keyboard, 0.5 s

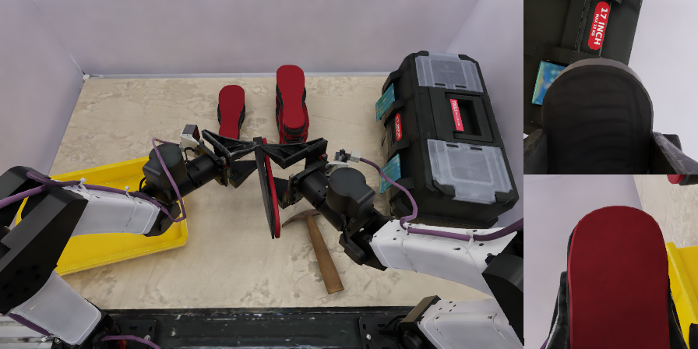R 15 519 315, -57 18 80, 1 98 -21, 89. L -17 533 347, 76 13 64, -3 -97 22, 51. Camera 694, 0 87 49, 100 0 0

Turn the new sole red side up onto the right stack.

R> f1 x41 L> x40
